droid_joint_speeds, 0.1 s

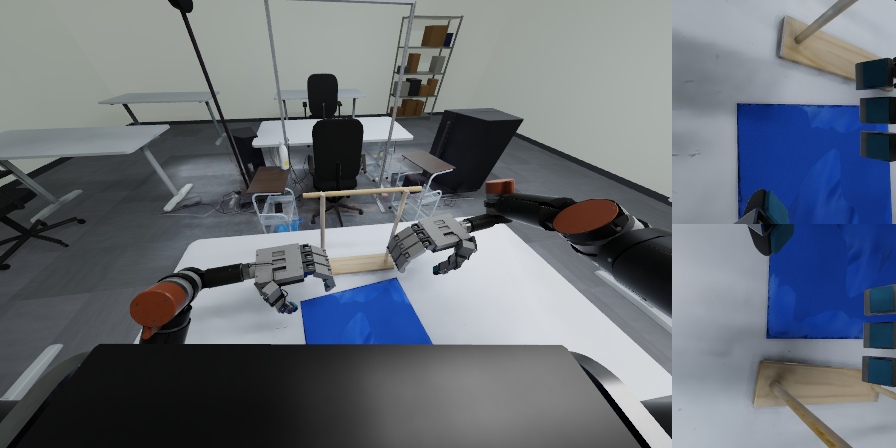R joints -19 74 125 13 -137 -110 53, 473 -293 170, -1 5 -100, -32 -95 -5, 83, tips -100 -51 144, -127 -151 145, -99 -168 142, -71 -184 139. L joints 58 89 106 105 107 67 40, 372 90 170, 2 -5 -100, 71 -70 5, 84, tips -102 52 142, -123 153 144, -95 169 143, -63 178 139. Torso joints 513. Base. Head 0 43. Camera 122 -2 707, 72 0 -70, 0 -100 0

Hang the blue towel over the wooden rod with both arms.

[-0.01, -0.05, -0.08, 0.26, 0.01, 0.13, -0.21, 0.44, -0.004, -0.015, -0.007, 0.038, 0.054, -0.001, 0.029, 0.044, -0.001, 0.028, 0.045, -0.002, 0.20, 0.04, -0.05, 0.00, 0.00, 0.00, 0.17, 0.46, 0.003, 0.019, -0.008, 0.026, -0.041, -0.002, 0.029, -0.049, -0.003, 0.026, -0.048, -0.008, 0.000, 0.000, 0.000, 0.00, 0.00, 0.00]
